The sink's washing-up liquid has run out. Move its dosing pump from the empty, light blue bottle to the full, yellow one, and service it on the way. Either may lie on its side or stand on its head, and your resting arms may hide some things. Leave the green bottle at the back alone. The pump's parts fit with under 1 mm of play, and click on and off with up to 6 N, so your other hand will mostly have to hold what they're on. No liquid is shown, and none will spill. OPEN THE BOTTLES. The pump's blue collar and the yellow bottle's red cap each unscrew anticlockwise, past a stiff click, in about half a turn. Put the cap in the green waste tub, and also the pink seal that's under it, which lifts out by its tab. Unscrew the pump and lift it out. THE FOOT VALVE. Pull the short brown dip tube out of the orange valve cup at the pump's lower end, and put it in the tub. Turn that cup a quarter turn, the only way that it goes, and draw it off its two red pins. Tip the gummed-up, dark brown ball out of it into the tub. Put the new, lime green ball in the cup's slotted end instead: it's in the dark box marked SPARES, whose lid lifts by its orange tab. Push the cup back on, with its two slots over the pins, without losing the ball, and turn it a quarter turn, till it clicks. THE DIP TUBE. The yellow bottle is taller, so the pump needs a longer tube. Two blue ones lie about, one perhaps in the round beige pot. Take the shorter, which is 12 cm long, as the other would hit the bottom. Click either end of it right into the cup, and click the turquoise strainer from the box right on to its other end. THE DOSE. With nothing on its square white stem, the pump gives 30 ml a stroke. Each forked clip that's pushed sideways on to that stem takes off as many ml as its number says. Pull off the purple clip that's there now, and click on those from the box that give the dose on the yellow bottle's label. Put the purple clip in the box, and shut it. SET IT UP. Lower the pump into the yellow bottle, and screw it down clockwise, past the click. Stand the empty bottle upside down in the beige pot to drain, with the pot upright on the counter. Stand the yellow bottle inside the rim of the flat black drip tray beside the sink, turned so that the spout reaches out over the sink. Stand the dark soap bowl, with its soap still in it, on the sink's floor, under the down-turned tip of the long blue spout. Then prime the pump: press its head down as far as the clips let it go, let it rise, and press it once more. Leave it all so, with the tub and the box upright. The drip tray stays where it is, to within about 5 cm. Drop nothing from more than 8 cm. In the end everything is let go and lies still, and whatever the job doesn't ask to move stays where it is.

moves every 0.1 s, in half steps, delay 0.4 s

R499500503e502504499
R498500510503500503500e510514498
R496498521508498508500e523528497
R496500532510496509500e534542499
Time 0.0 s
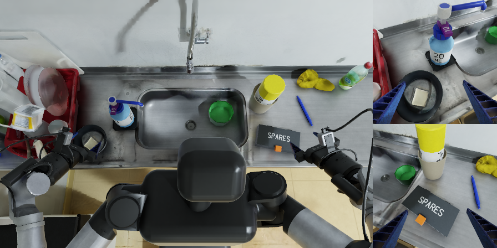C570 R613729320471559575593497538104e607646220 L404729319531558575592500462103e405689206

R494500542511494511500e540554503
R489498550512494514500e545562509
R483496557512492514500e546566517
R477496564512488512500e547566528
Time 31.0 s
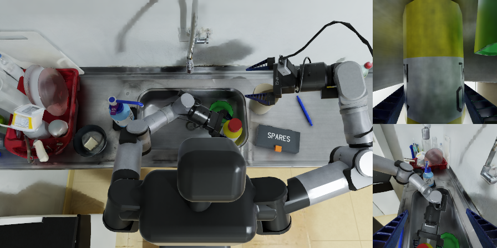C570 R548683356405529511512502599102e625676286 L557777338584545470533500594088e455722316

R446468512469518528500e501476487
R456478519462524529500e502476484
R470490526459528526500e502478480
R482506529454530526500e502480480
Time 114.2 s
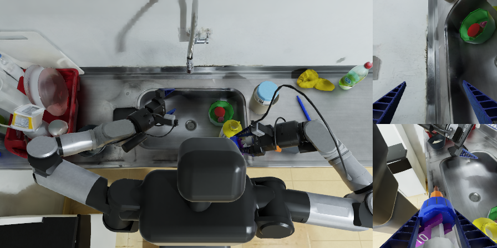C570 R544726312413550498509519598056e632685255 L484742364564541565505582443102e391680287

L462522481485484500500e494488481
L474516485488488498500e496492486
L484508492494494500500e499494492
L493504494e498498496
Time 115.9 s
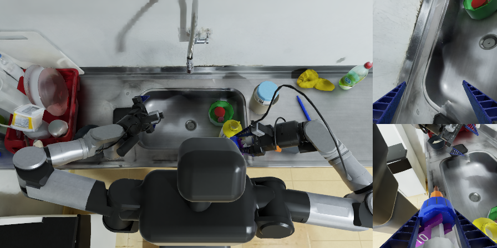C570 R544726312413550498509519598056e632685255 L460750363539558572536563431102e389674279

L412504507483448496500e505488507
L410508492480448498500e505488507
L413506480478448499500e504488505
L418504465476446499500e504488505
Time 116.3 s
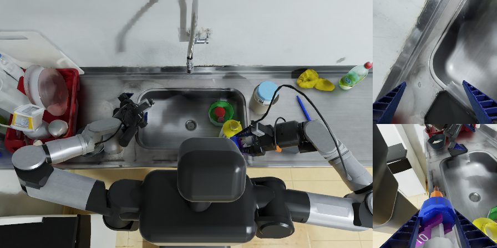C570 R544726312413550498509519598056e632685255 L443752367514566574560554440102e390673280

L430502451475448497500e506488504
L443500442473452498500e506486504
L451498434471454499500e506486504
L464492430473458498500e505488502
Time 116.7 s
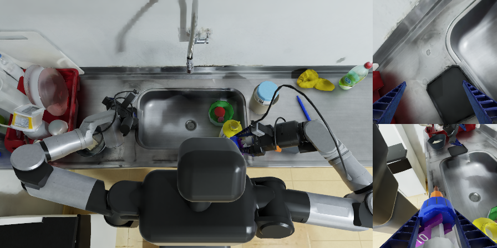C570 R544726312413550498509519598056e632685255 L424755361488579561581543460102e391670281

L476488428473462498500e504488500
L483484429473468498500e504490500
L492482434476472499500e504490500
L497480441480476498500e503490501
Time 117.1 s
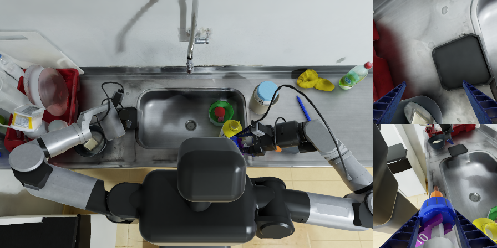C570 R544726312413550498509519598056e632685255 L413755344472591532592535484102e392667281

L502480447482480499500e502492499
L502482458485484500500e503494501
L503486471488490498500e503496501
L500490485493494499500e500498500
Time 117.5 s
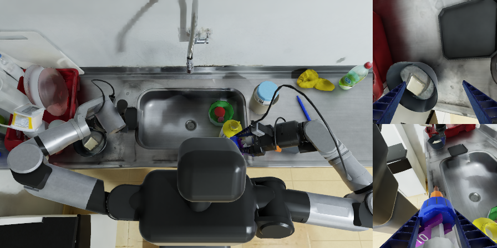C570 R544726312413550498509519598056e632685255 L412752331469595511595531495102e392665282

L498494496e500498500
hold
hold
hold
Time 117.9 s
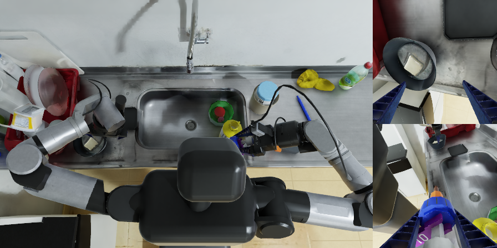C570 R544726312413550498509519598056e632685255 L412749323469595499595531501102e393664281

hold
L493530505e500508506
L480584509e500522515
L473598498e498526516
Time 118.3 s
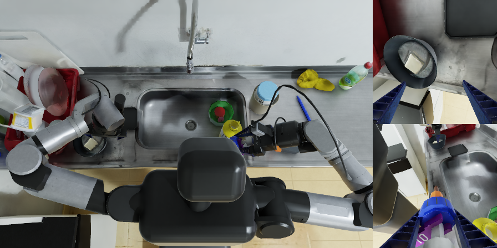C570 R544726312413550498509519598056e632685255 L412750324469595500595531501102e393666282

L483554490e499514507
L495514493
hold
hold
hold
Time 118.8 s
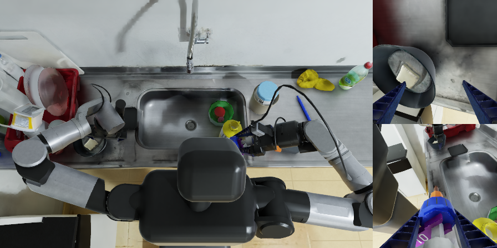C570 R544726312413550498509519598056e632685255 L409763325469595499595531501102e393668284

L500500500501500502460
L500500500501500502460
L500500500500500500460
L500500500500500500460
L500500500500500500460
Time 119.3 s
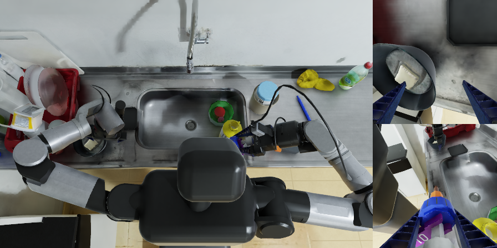C570 R544726312413550498509519598056e632685255 L409763325469595499595531501089e393668284

L500500500500500500460
L500500500500500500474
L500500500500500500492
hold
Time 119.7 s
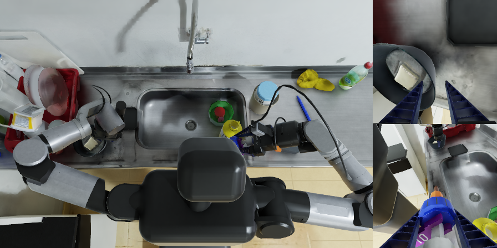C570 R544726312413550498509519598056e632685255 L409763324469595499595531501025e393668284

hold
hold
hold
hold
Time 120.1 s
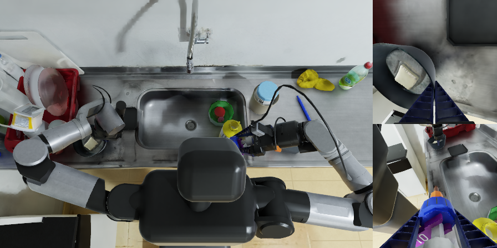C570 R544726312413550498509519598056e632685255 L409763324469595499595531501005e393668284

hold
hold
L516482502e503496503
L545446503e509486511
L552436504e512482512
L526464506e507490506
L505490502
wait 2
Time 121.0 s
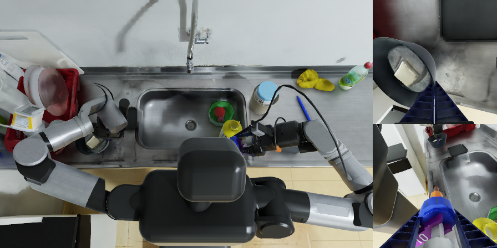C570 R544726312413550498509519598056e632685255 L416756324470595499595530501004e394667286

hold
L506498504501502502497e502500506
L527500517501508502497e513502527
L555502533502518504497e531506552
L580500547503524503497e548508573
L603500550503528503497e563510584
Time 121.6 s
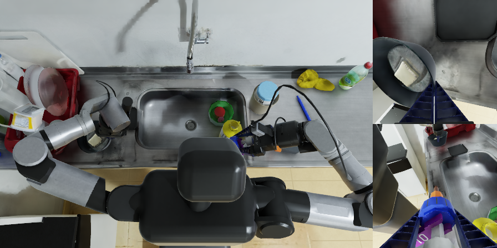C570 R544726312413550498509519598056e632685255 L417755325469595499595531501004e396666289

L621502545506532504497e580512588
L632504536506534504497e592512585
L633504522505532502497e598514574
L626502510504530500497e596514559
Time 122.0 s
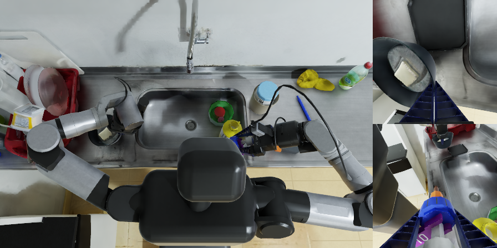C570 R544726312413550498509519598056e632685255 L433755333467594505593533486004e405668301

L608502498503526501497e586512544
L583502496503520501497e571510531
L549500497503512501497e544506516
L518498501e518502506
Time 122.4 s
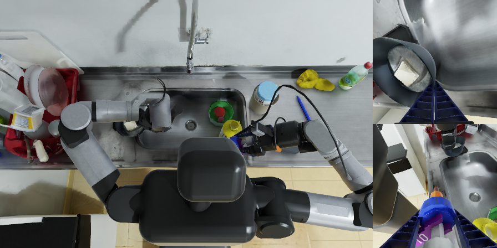C570 R544726312413550498509519598056e632685255 L460757337468593516587535466004e422671316

L503498503
hold
hold
hold
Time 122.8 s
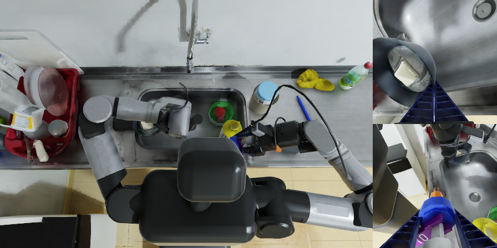C570 R544726312413550498509519598056e632685255 L472757336470593520583536457004e433672321

hold
L504514509e502512504
L515554526496500495497e509546511
L522604536491502493497e515582515
L516630539490502496497e520604511
L505628526489502500497e519600505
L496590512492500501497e513568499
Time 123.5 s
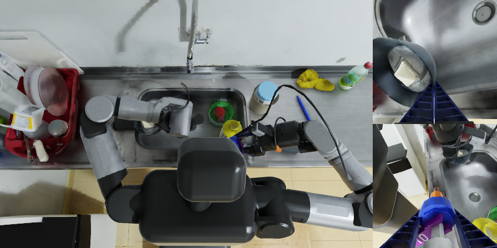C570 R544726312413550498509519598056e632685255 L474761339471594521583535457004e435678322

L496540502e504530498
L498510501
hold
hold
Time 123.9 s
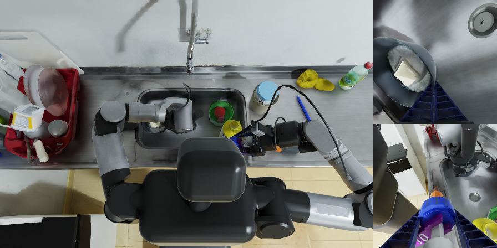C570 R544726312413550498509519598056e632685255 L476785346473595515583531453004e438692323

hold
L499508498
L499512498
L498514496
L498512496
L498512496
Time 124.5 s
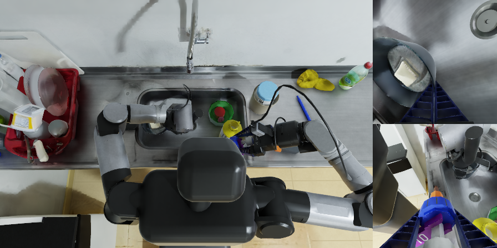C570 R544726312413550498509519598056e632685255 L476786346473595515583531453004e438695323

L499512498
L499510498
L499508498
L497508499
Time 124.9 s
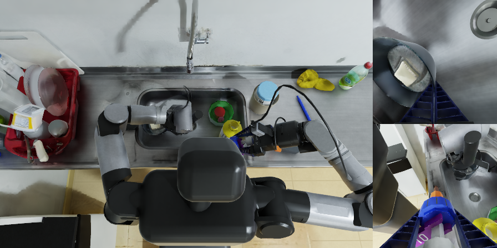C570 R544726312413550498509519598056e632685255 L476788346473595515583531453004e439697323

L497508497
L498508496
L499508498
L499508498
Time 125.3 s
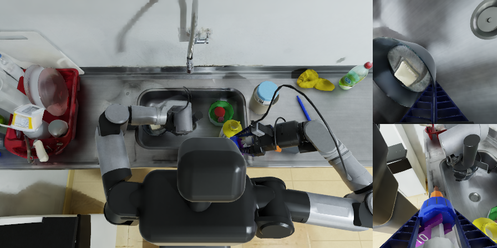C570 R544726312413550498509519598056e632685255 L476790346473595515583531453004e439698323

L499508498
L499510498
L499508498
L497508497
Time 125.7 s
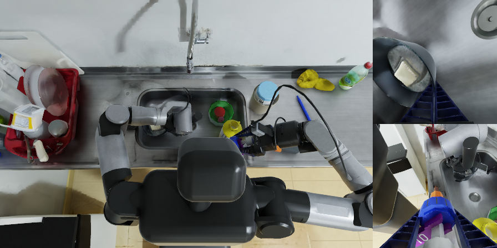C570 R544726312413550498509519598056e632685255 L475791345473595515583531453004e439698323

L499508498
L499506498
L498504496
L498504496
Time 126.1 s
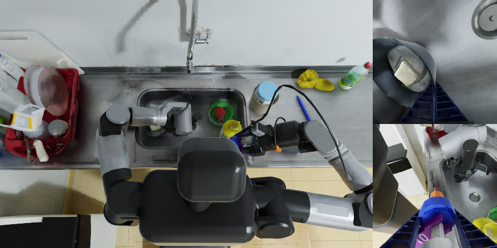C570 R544726312413550498509519598056e632685255 L475793345473595515583531453004e439699323

L498504496
L498504496
L498502496
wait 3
L499502498500498500531
L499502498500498500531
L502498504500500500521
L503496503
L503496503
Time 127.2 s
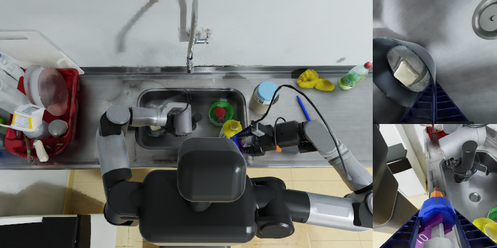C570 R544726312413550498509519598056e632685255 L475793345473595515583531453012e439699323

L502498504
L501498502
hold
hold
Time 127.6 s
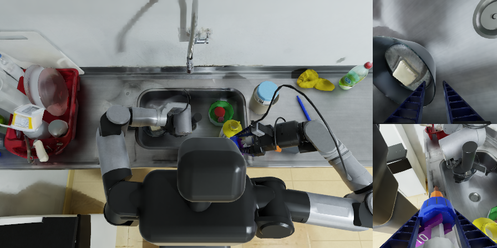C570 R544726312413550498509519598056e632685255 L475792344473595514583531453033e439697323

hold
hold
L511466495e502482504
L531402485e506450508
L535386485e506440508
L520438496e502466504
L502486499
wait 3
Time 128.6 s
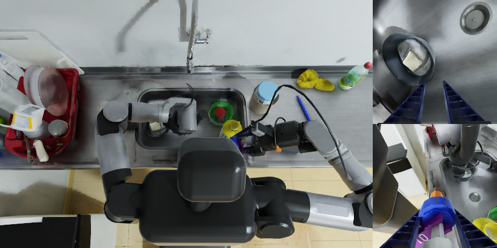C570 R544726312413550498509519598056e632685255 L480776342473595515583531453033e440691324

L501502497499500498500e497502499
L506504493496504495500e493504499
L513506484490508491500e488506496
L519506477485512485500e481508495
L525504472481514480500e473512492
L531502470479516476500e470514491
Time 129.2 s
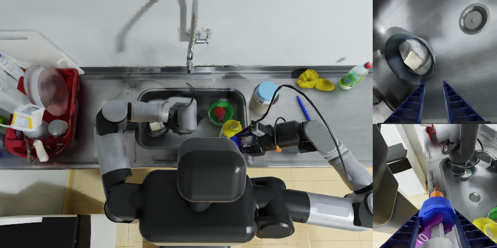C570 R544726312413550498509519598056e632685255 L481777342474596514583529452033e439691324

L536498467479520472500e465516489
L538490467482522468500e459516485
L541482470485524463500e456516482
L543476473486526460500e454516478
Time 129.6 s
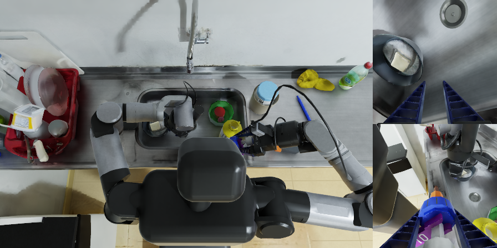C570 R544726312413550498509519598056e632685255 L486777336489599503579511440033e434693322

L541468479491526458500e453516476
L541460485497526456500e452514473
L537452491500524454500e451512471
L533446497505524455500e452510468
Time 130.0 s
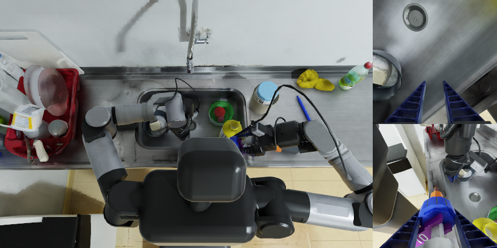C570 R544726312413550498509519598056e632685255 L494774330514599491565484426033e425696319

L528442504510522457500e454508467
L522438510515520457500e456506467
L514436514518518460500e457504464
L510436518522514465500e461502464
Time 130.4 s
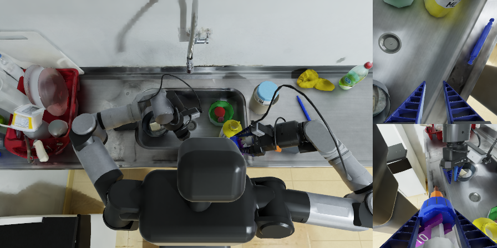C570 R544726312413550498509519598056e632685255 L502763328543589485540466415033e415698313

L508438518525514466500e464500465
L501440519526512469500e466498466
L497444519526508474500e469496467
L496448517524508479500e474496470
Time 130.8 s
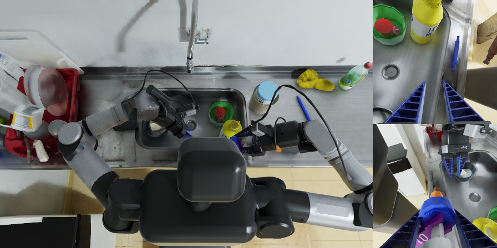C570 R544726312413550498509519598056e632685255 L506750330565575488517470406033e407698306

L494456516523506482500e478496474
L494462516520504485500e482494477
L494470511515502489500e486496482
L497478508512502493500e490498487
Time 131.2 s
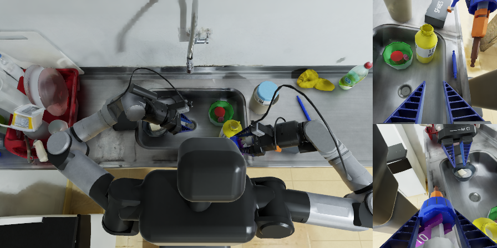C570 R544726312413550498509519598056e632685255 L506738334578562495504487401033e400698299

L497488503507502495500e494498492
L498496501e497500497
hold
hold
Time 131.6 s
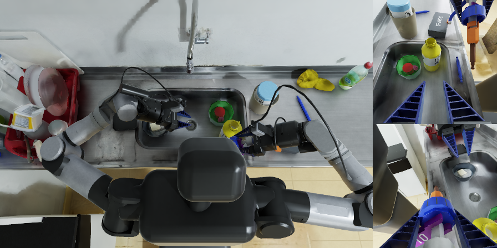C570 R544726312413550498509519598056e632685255 L505731337583555500501499400033e397697296

hold
hold
R499498503e499504498
R496498506499502503490e500506504
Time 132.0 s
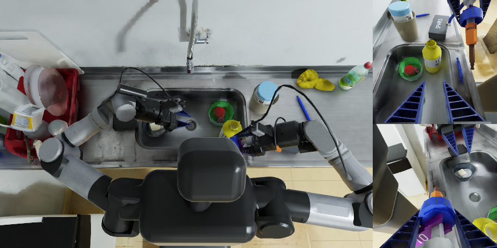C570 R544726312413550498509519598056e633685255 L505730337584554500501500400033e397697295

R493496514497504503490e500510511
R490494522495504504490e500512522
R486492528493504505490e500512530
R483492531492504506490e498512538
R480492535491504504490e496510543
R478492535488506503490e496506547
